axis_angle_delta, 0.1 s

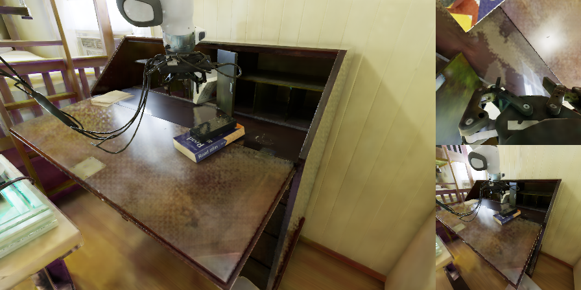R 540 -191 90, 32 26 -91, -71 71 -5, 90. Camera 2 -688 289, 73 48 -48, 56 -83 2

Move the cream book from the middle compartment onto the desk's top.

position: 4.2 1.3 0.0; rotation: 0.47 -0.33 -0.82 15.3
